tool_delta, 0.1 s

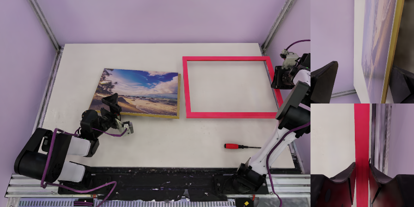R 551 894 614, 0 79 61, 100 1 0, 20. L -172 862 497, 60 25 76, 3 94 -34, 86. Camera 968, -1 86 50, 100 1 0

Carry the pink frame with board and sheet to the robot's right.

R500500500500500500480 L500500500500500500497
